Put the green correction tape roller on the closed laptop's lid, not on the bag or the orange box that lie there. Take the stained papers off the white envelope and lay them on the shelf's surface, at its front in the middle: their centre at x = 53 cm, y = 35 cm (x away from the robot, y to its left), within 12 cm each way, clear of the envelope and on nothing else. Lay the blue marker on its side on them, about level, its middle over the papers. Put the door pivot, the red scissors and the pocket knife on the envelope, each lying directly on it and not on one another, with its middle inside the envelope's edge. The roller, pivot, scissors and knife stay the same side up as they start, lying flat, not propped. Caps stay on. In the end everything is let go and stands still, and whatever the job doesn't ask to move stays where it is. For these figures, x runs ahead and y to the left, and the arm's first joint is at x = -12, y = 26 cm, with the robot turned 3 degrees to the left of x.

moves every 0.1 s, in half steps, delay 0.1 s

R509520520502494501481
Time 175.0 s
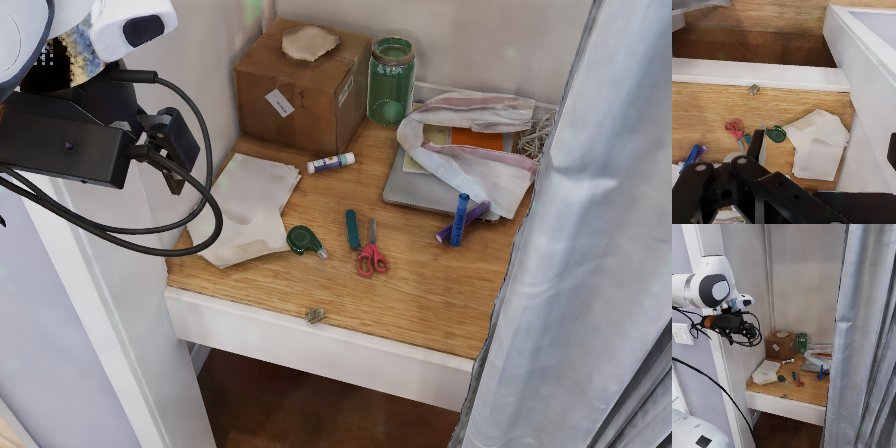C548 R448617361507598519403502524088e413559232

R520542539504486501481
R527560558506480502484
R525556551506480502493
R524558556505478504500
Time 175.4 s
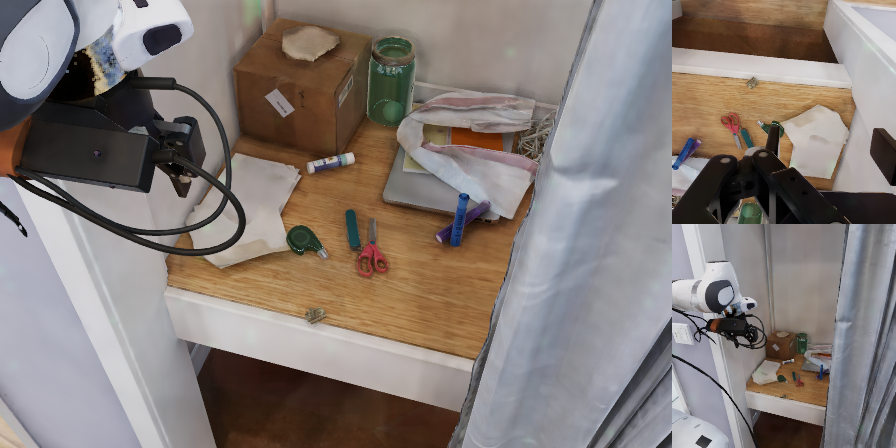C548 R450622365506598521402502520068e414558235

R523558560507476503500
R524562569509474505500
R519550556507480503500
R519554559507480503500
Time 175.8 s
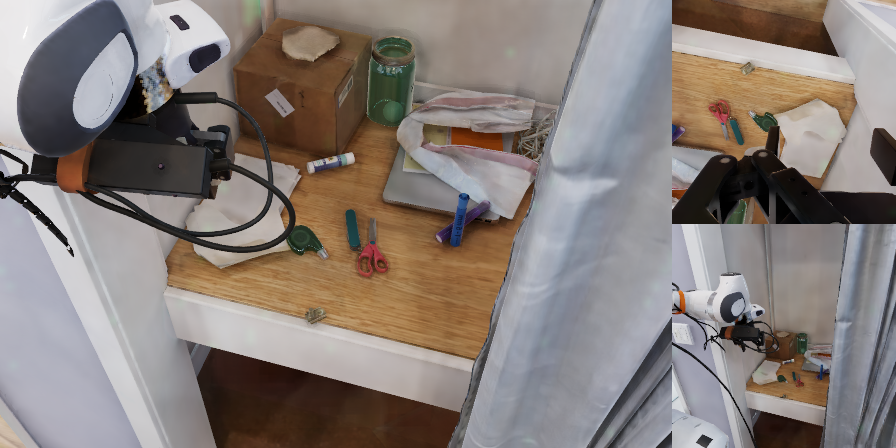C548 R455631373504597524401501510069e419554243

R519554562509478505500
R523560567509474505500
R519550556509478505500
R522554559507478503500
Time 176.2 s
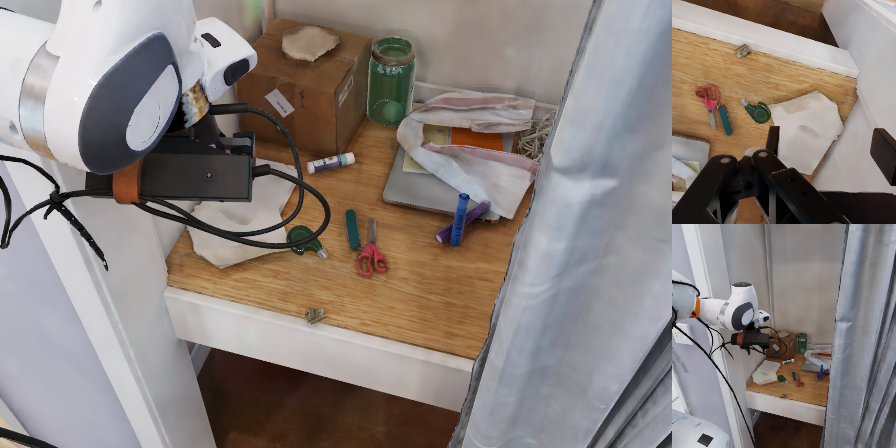C548 R458639381500596527400500500069e424550251

R522554564509478505500
R525558571509476505500
R521546563507480503500
R525548567507478503500
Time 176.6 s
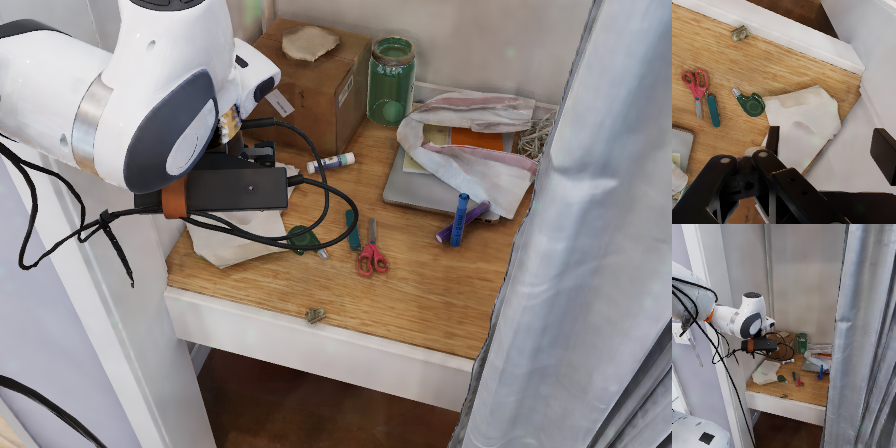C548 R461648387496596529400499490069e429548261

R526550573509478502500
R531556579510476503500
R527546568509480502500
R530550571509480502500
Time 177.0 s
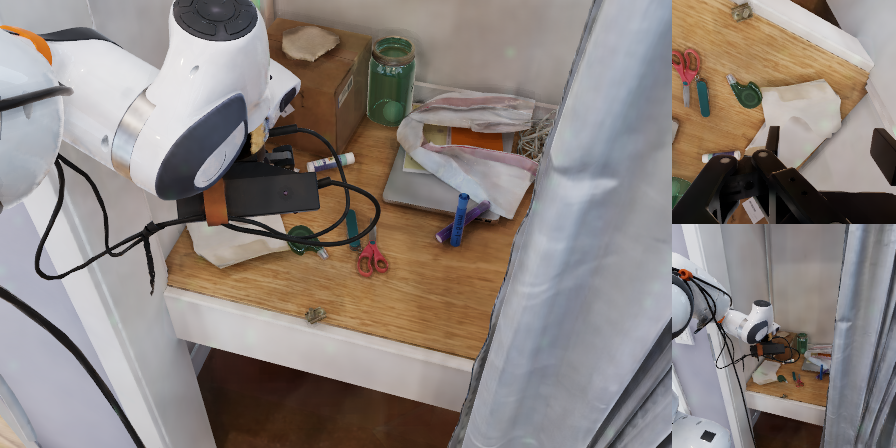C548 R465657395491594532402497481069e434548272

R530552574509478502500
R533558580510476500500
R529548570508480499500
R532552572508480499500
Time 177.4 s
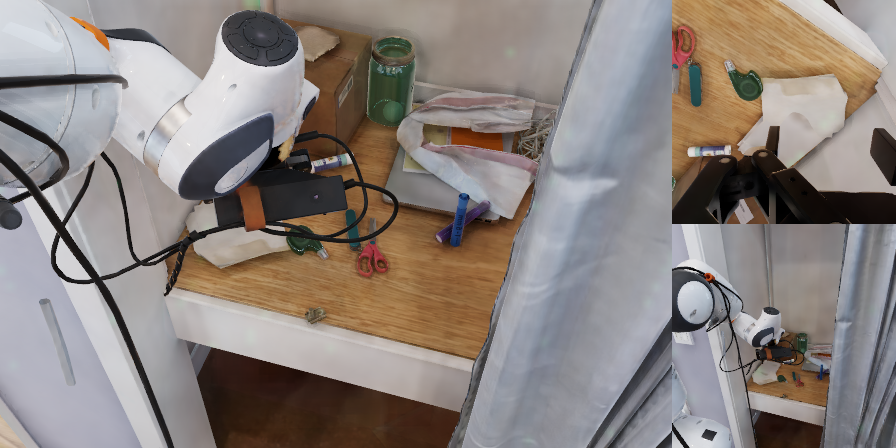C548 R468665402486593533404496471069e437550285

R532554575510478500500
R535560580510476500500
R534550569508480499500
R536554570508480499500
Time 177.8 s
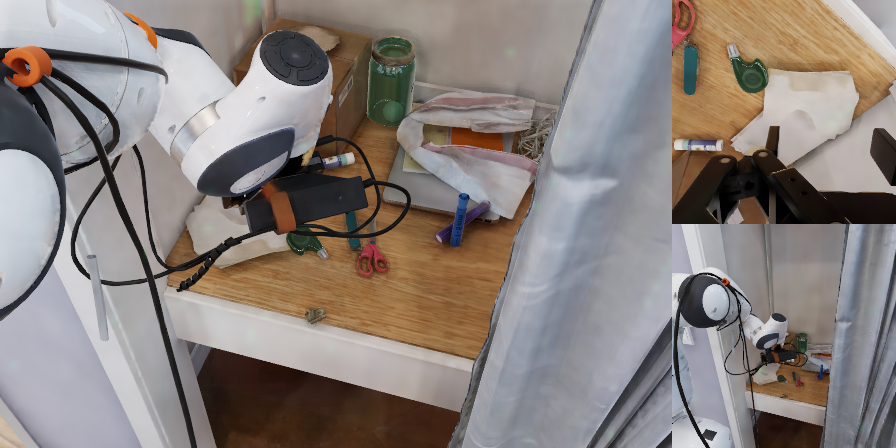C548 R471673410482592534408496461069e440553297

R539556573510480500500
R536558576512478502500
R531550566509480502500
R528548561509482502500
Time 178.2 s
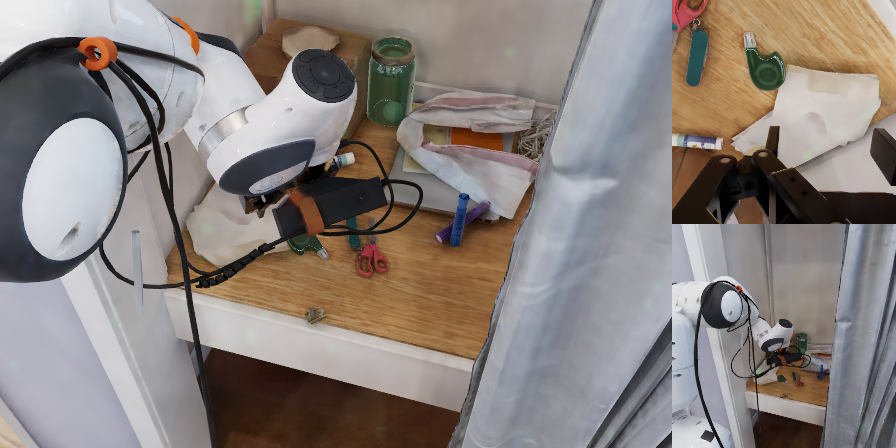C548 R476682418479591536412498453069e443559308

R520540555507482503500
R517534549509484505500
R513526544507486503500
R513520539506488505500
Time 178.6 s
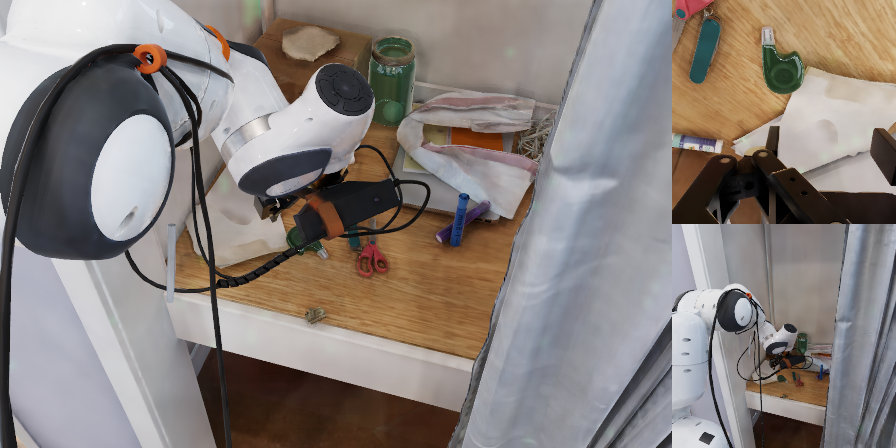C548 R479689424477590536415500447069e447564316

R509514533506490505500
R507510529506490505500
R507510526506492505500
R507508526506492505500
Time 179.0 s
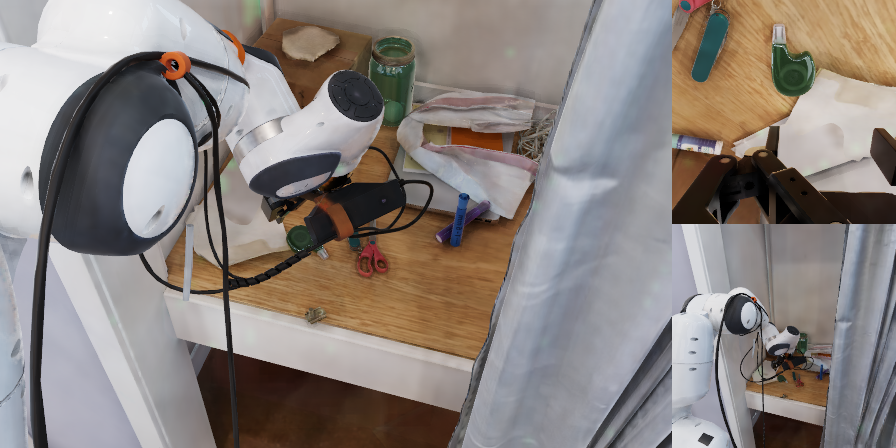C548 R480693426475590536417500444069e449567320

R505508525505492504500
R505504522505492504500
R502500520505494504500
R502496517505496504500
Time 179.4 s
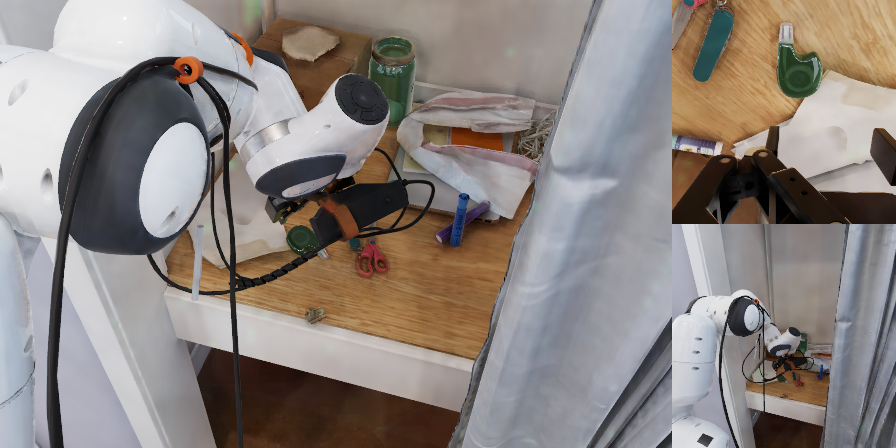C548 R481695428474590536419500442069e450569322

R501494514505496504500
R501492511505496504500
R501492511505496504500
R501494508
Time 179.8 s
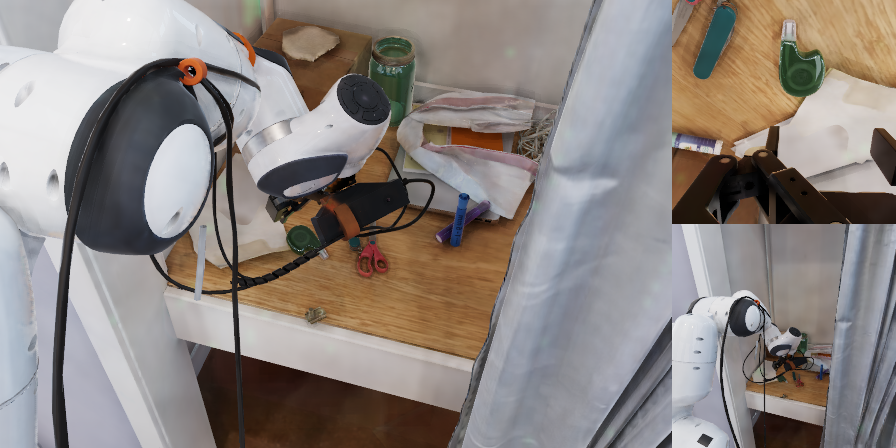C548 R481695429473589536419500441069e451570322

R501498506
hold
hold
hold
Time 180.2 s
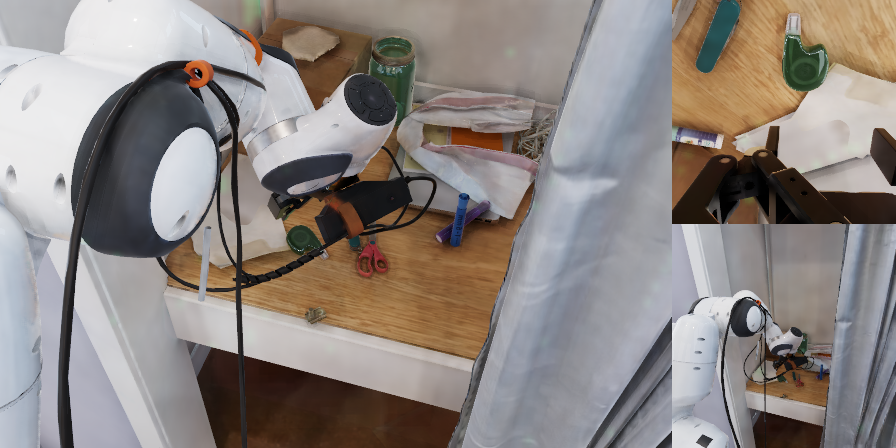C548 R481694430472588537420500440069e451570322

hold
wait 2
R501528506
R501558511
R501582518
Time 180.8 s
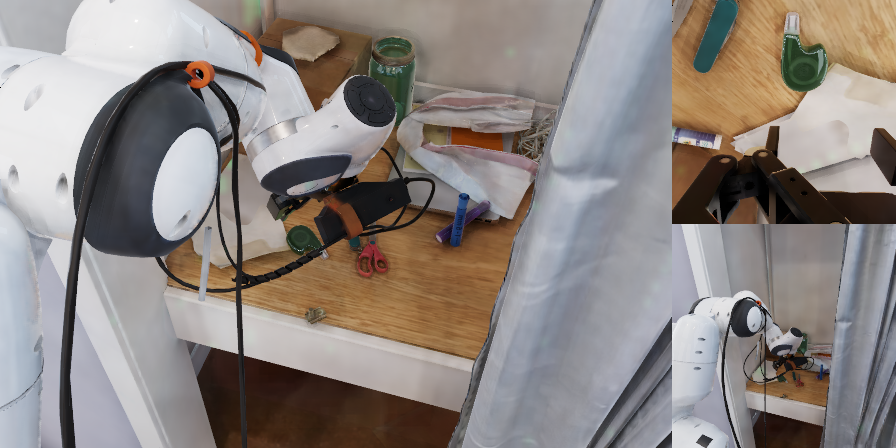C548 R480696430471588537420499440069e452571323

R505580519
R508576522
R508564522501500496500
R508552522
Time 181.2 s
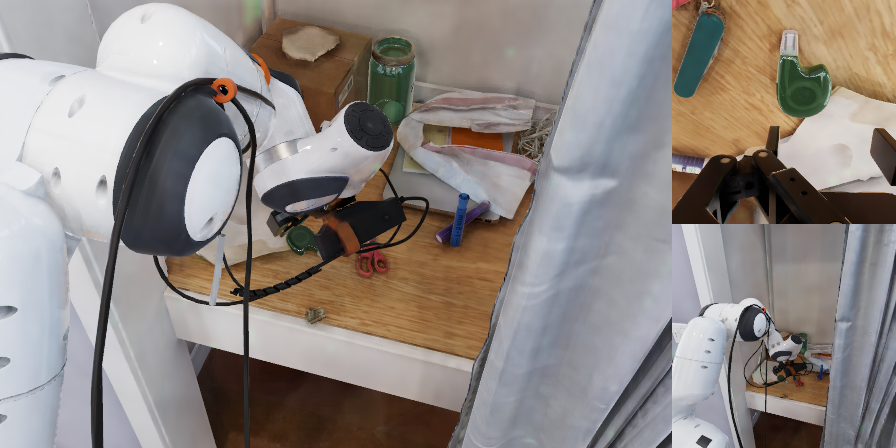C548 R479707431470588536420497439069e454577328

R508542519
R508536519504500495500
R507530516504502495500
R507526513504502495500
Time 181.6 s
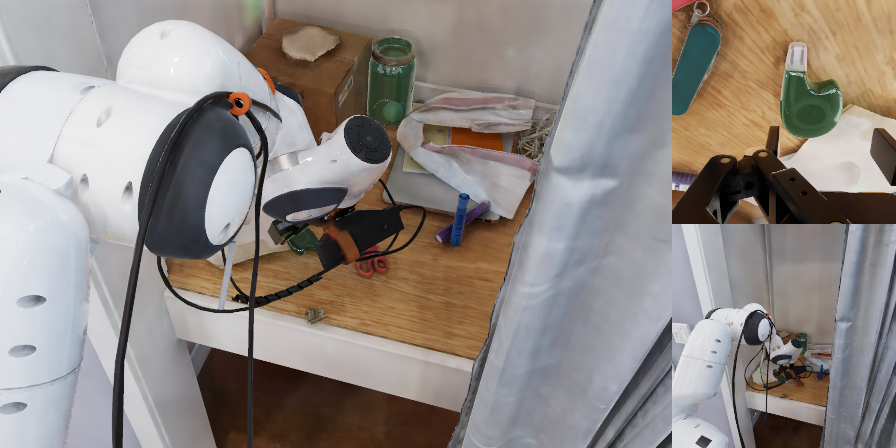C548 R479713433469588536421497439069e455582331

R507522511
R508522509
R508522509
R507518508
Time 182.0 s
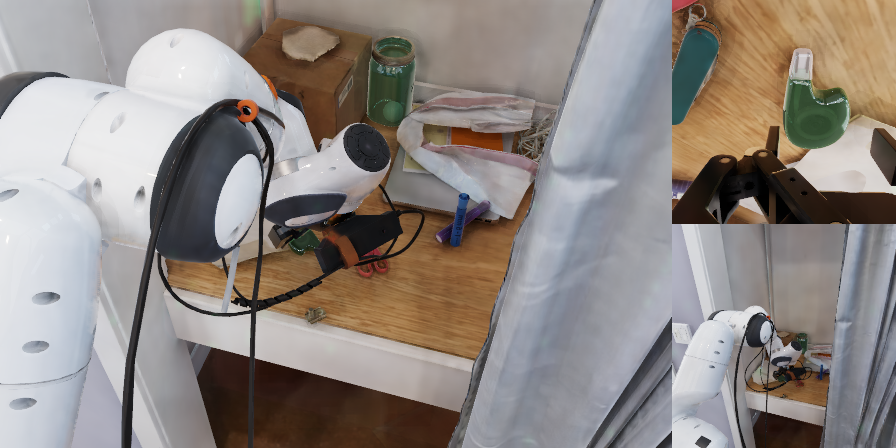C548 R479717434469588536421498439069e456584333

R508512506
R508506506
R508504506
R507502503
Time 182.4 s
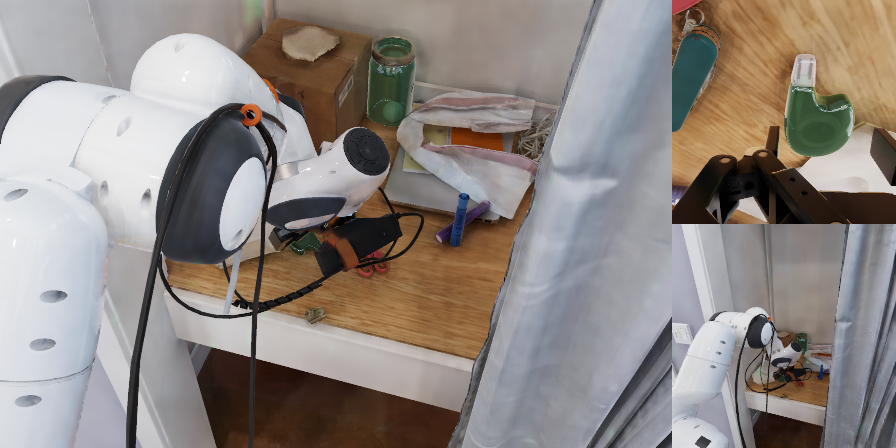C548 R479718434469588536421498439069e457585333

R507502503
R504502501
hold
hold
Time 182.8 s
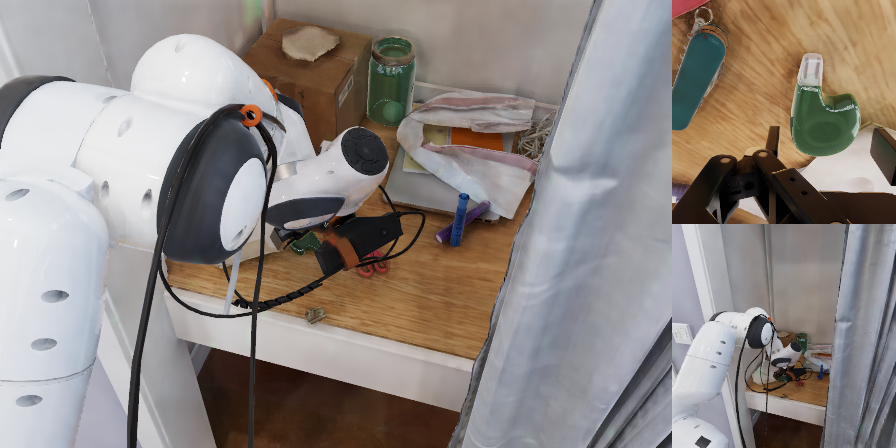C548 R480718435471588537420500439069e457585334

R500502497498500499460
R500500497498498499460
R500500497498498499460
R500500497498498499460
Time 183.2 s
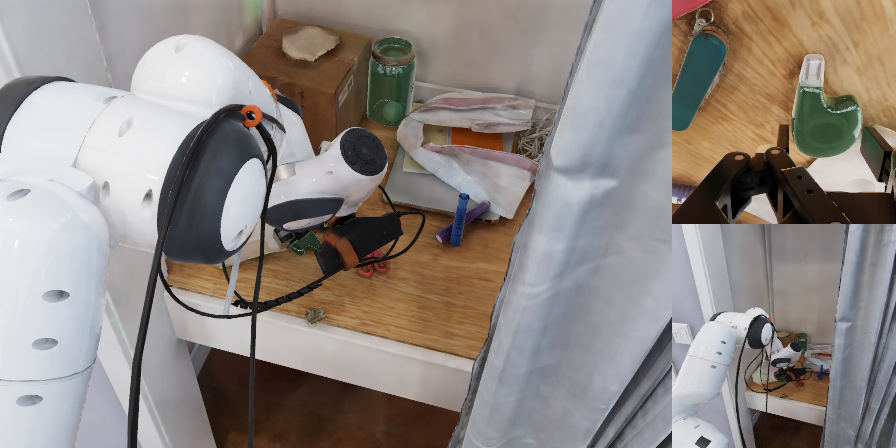C548 R480718435472588537420500439052e457585334

R500500497498498499460
R500500497498500499460
R500500497498500499460
hold
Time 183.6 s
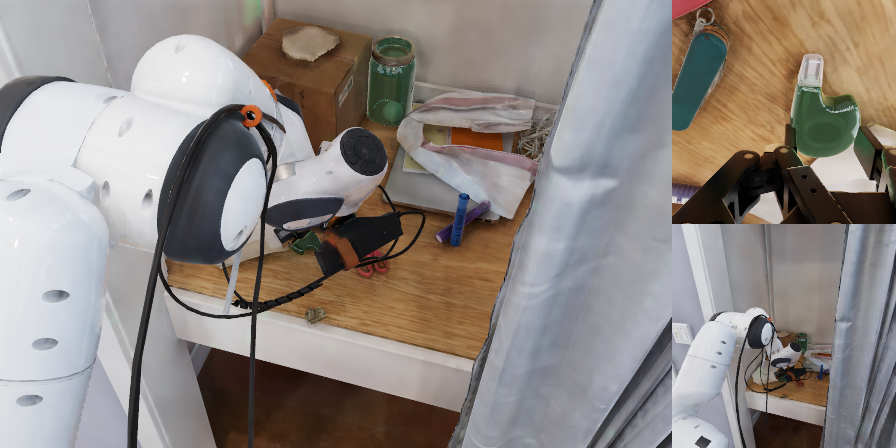C548 R480718435472588537421500439047e457585334

R510498498
R518496499
R523496500
R526496503
R519452505
R511410506
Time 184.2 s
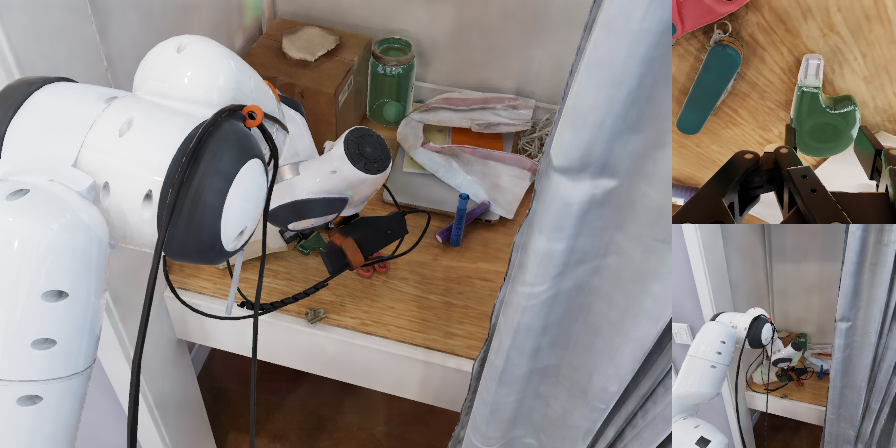C548 R483718435473589537421502439047e457585333

R526396521499516504490
R545394534499534507490
R560420541498544506490
R566450546497546507490
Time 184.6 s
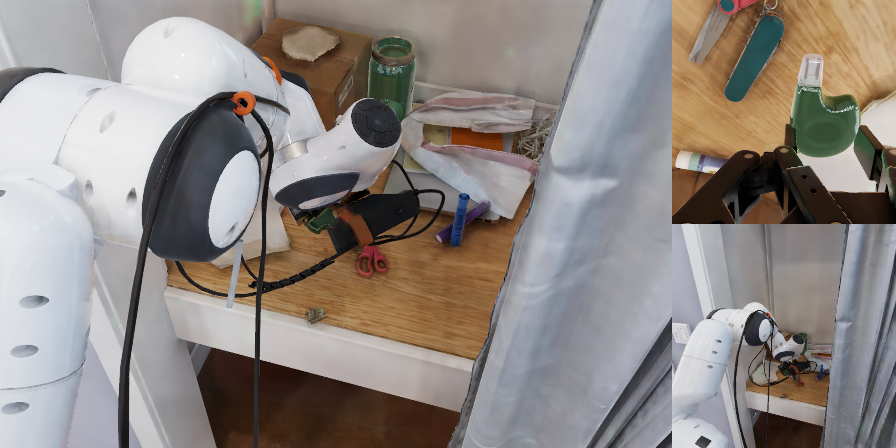C548 R490705440478588541414503449047e456582331

R555474540496538505490
R560490546496538505490
R567500554497542503490
R562504553497538503490
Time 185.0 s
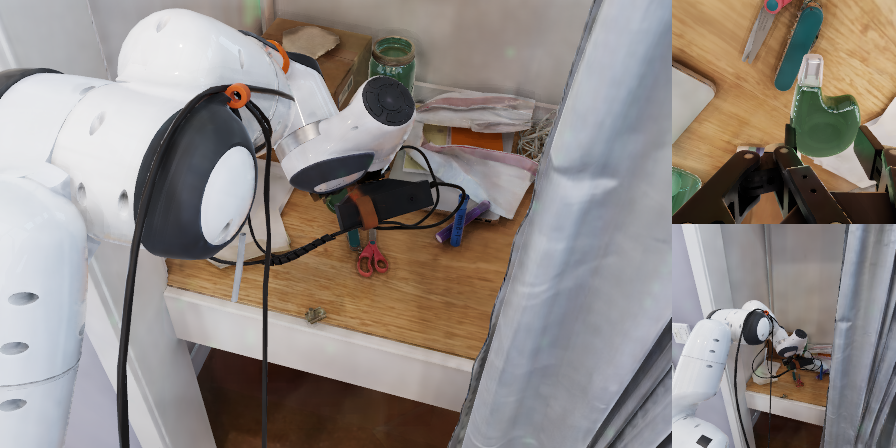C548 R498700444484588544407501463047e456582332

R567508560499540502490
R574510565500542500490
R567510560500538500490
R570516562500540500490
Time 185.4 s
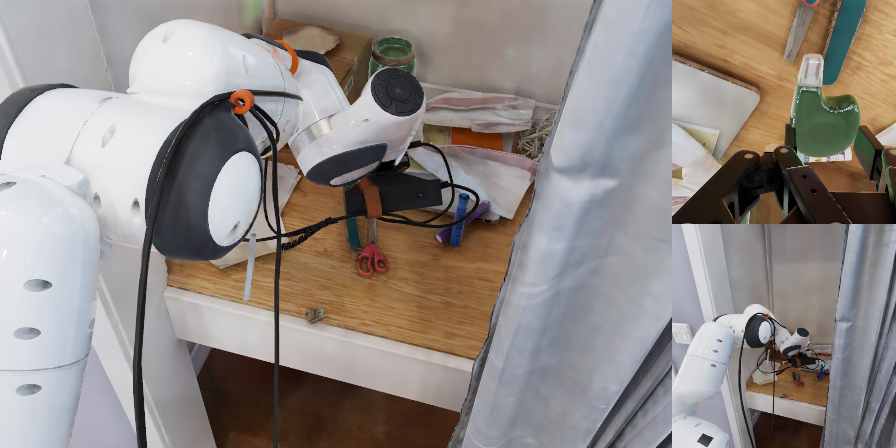C548 R507700450491589546402500481047e456588335

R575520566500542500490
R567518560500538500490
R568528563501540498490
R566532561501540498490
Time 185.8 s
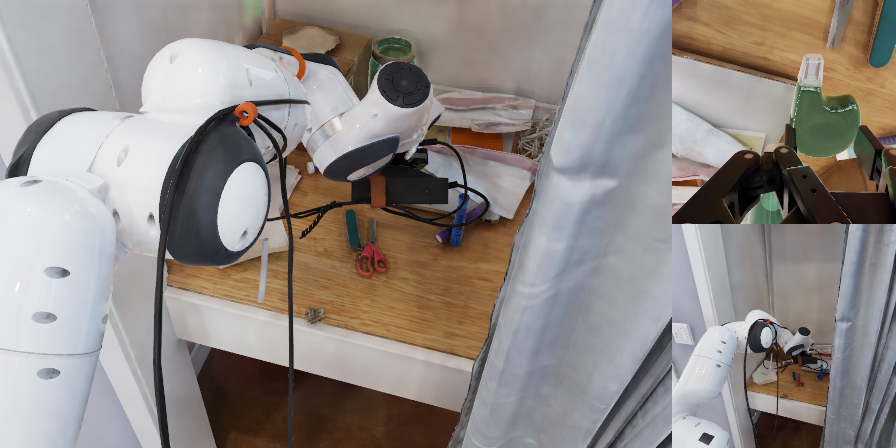C548 R517702456499589546400500500047e457596340

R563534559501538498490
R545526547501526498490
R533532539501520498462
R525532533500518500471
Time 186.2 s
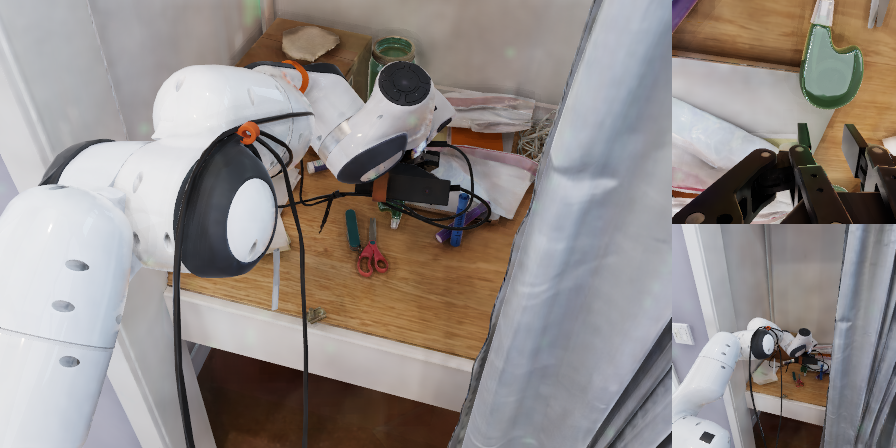C548 R524706462507589546401500515026e457606344

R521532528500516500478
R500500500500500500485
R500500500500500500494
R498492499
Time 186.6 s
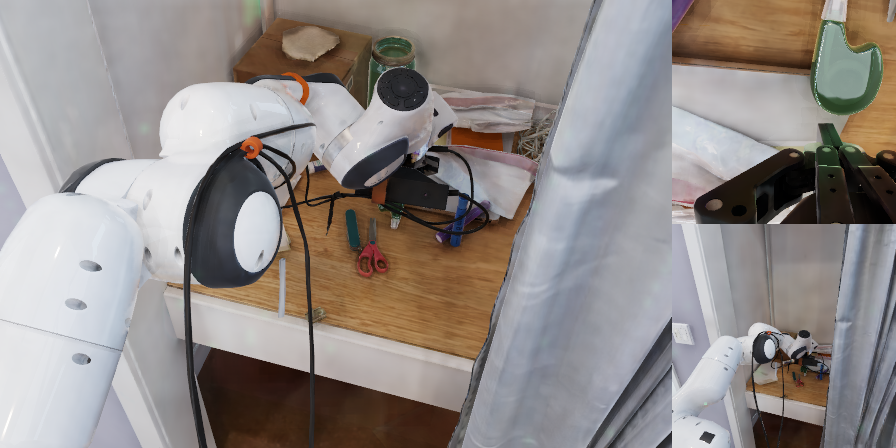C548 R526710464510589545402501520000e458612345

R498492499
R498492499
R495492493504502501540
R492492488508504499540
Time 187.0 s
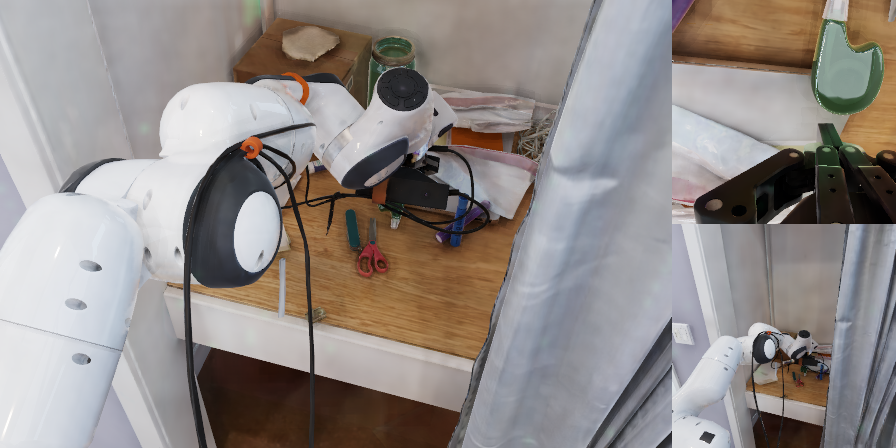C548 R527710464510588546402501519002e458612345

R484492482513504500540
R476494473514504501540
R471494466516504503540
R472490462516506503540
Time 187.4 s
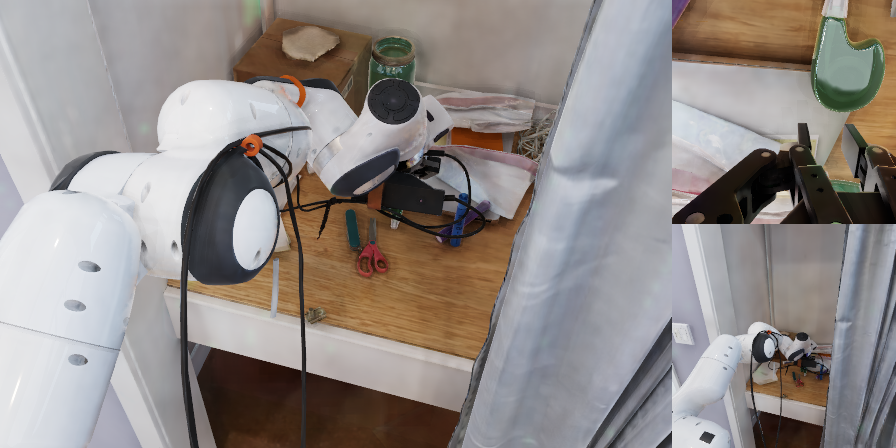C548 R526709464514585551402502522034e457609344

R472488459516506503532
R471488456516506503524
R476504463510502503515
R484518469506500502506
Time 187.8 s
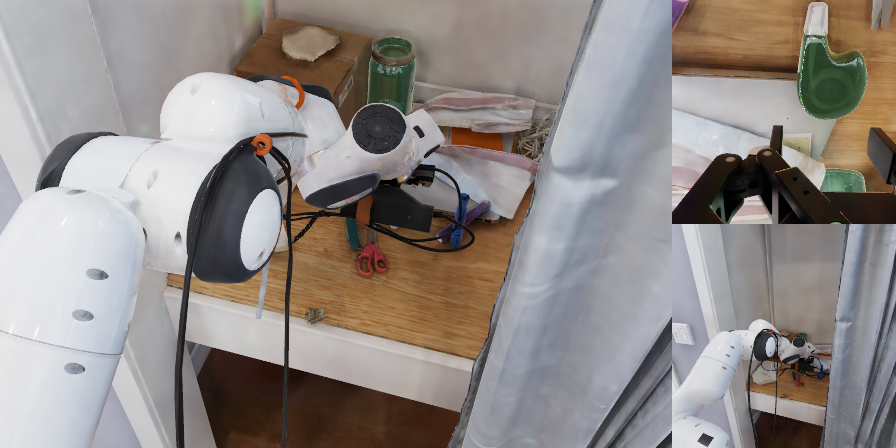C548 R523709461516580558403501525068e458604343

R490526477
R494526482
R497522487
R499522492
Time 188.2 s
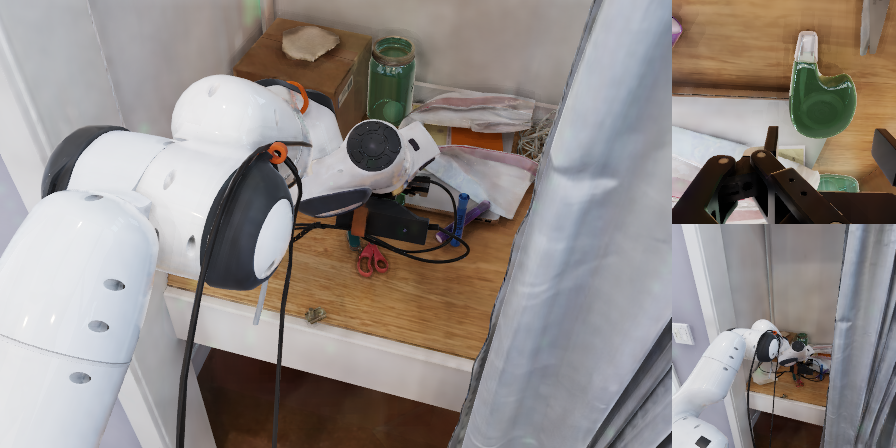C548 R522712458515579559403501524070e461603341

R502524494
R504528495
R504530495
R505528497
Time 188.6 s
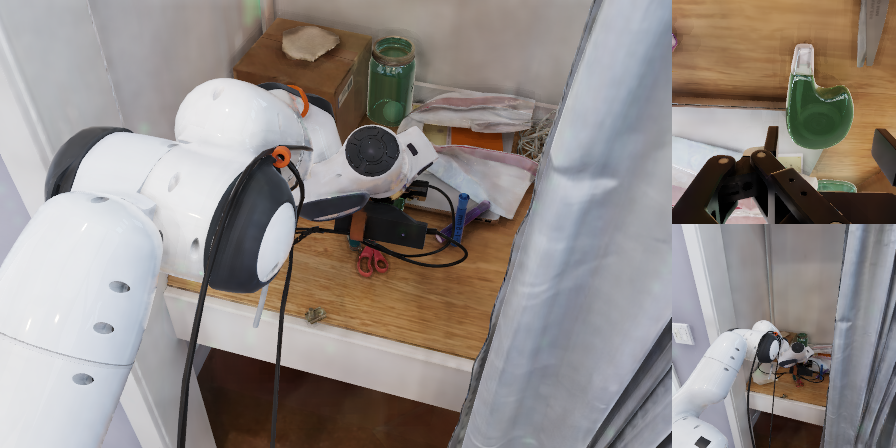C548 R521714458515580559403501524070e461604341

R507520501
R509514502
R507510503
R509508505
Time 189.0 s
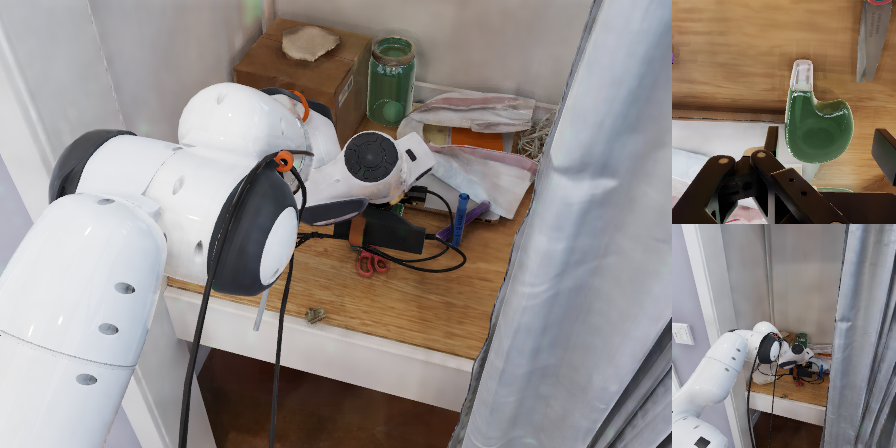C548 R521716457515580558403501524070e462605341

R509508505
R509508505
R509506505
R507506503
R503504503
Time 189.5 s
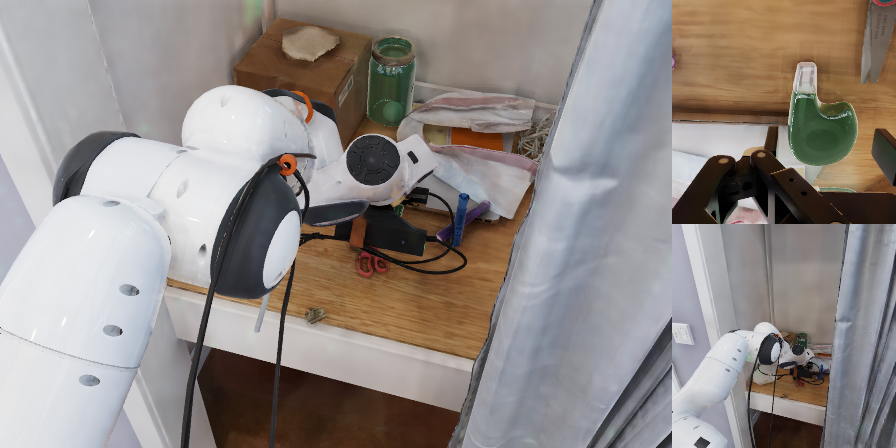C548 R521717457515579559403500525070e462606341

R500500503
hold
hold
hold
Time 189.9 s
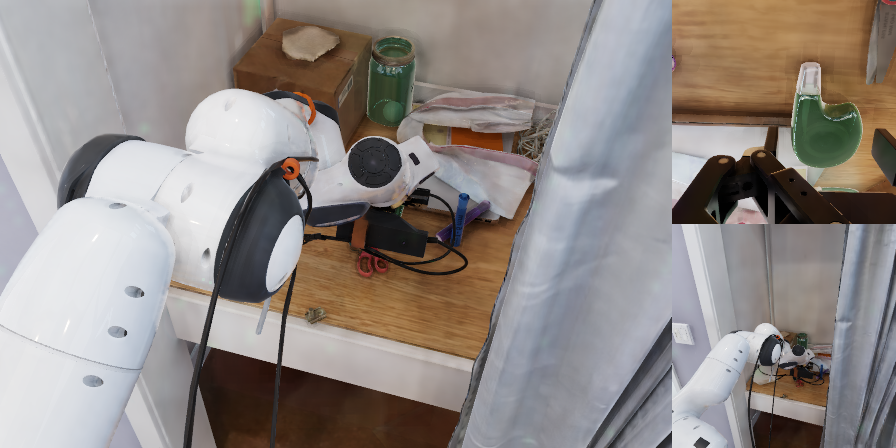C548 R522717458515579559403500525070e463607342

hold
hold
R497502497499500502460
R497502497499500502460
R497502497499500502460
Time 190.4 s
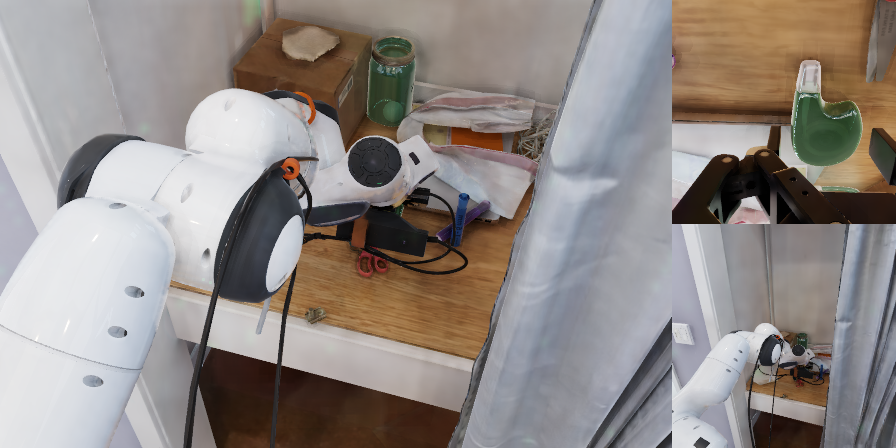C548 R522717458515579560403500525062e463607342

R497502497499500502460
R497502497499500502460
R497504497499500502460
R497502497499500502460
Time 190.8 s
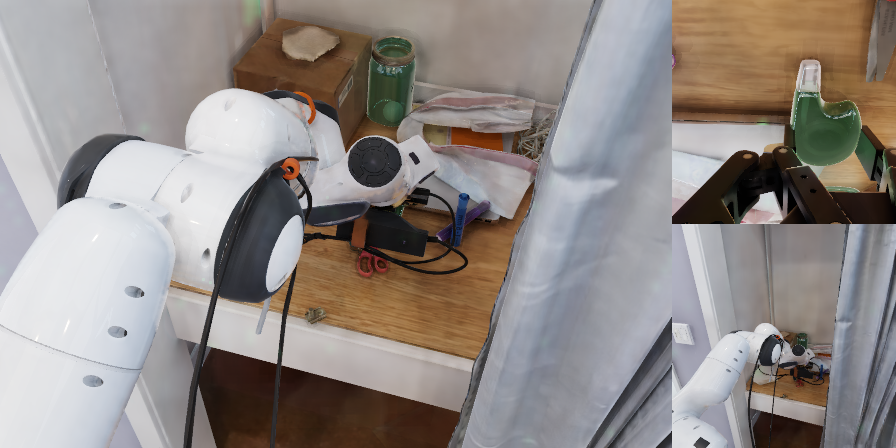C548 R522717458515579560403500525048e463607342

R497502497
R497488497
R497474497
R510464516489504504490
R522456530482508506490
R527452543478510505490
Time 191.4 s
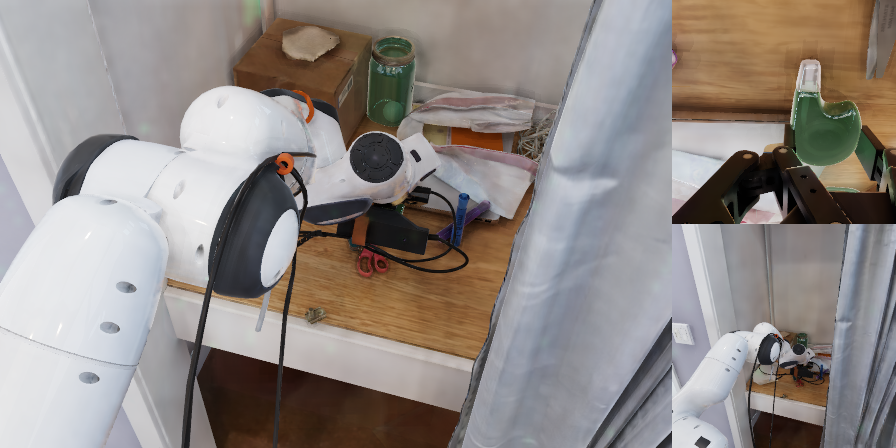C548 R523716458514581557403499526048e461606342

R518462538485508503490
R518494535487506503490
R521522528489504501490
R527536524489504501490
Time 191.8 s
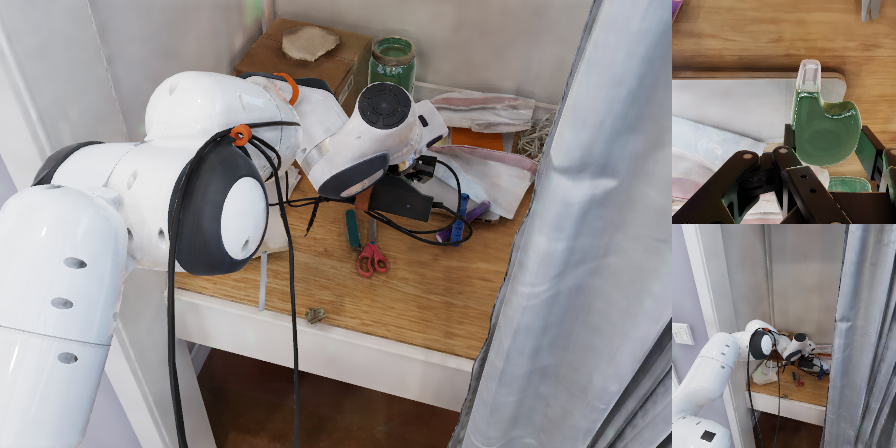C548 R524709463514585550404498529048e455608345

R527536524490504500490
R523528526493504499490
R520522526493504499490
R517518527493502499490
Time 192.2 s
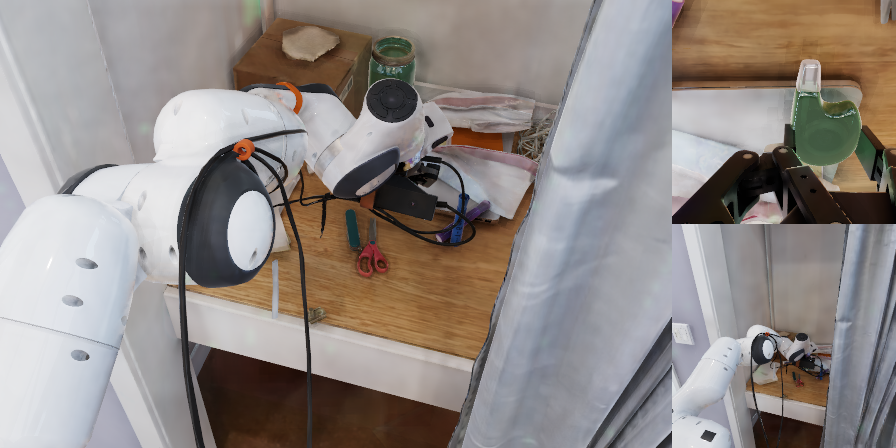C548 R526713465513588546405498531048e456615346

R517516524493502499490
R516514521494502498490
R516512515
R514508511
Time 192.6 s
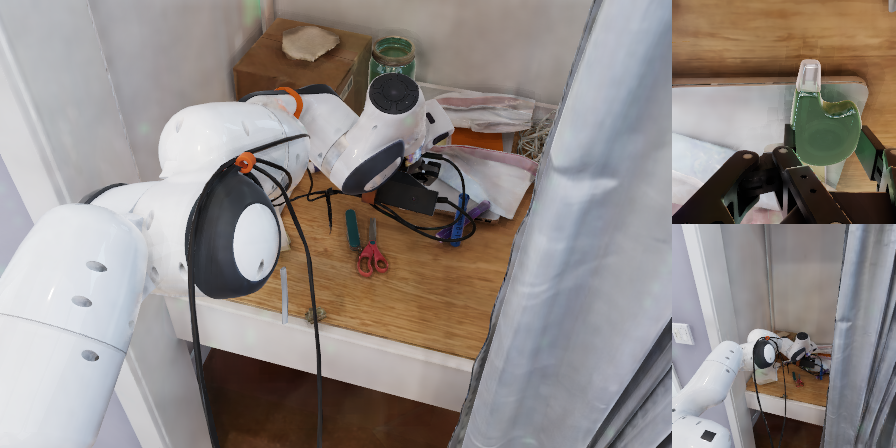C548 R527715467513589543405499531048e457620347

R512506507
R510506503
R512506502
R510506500
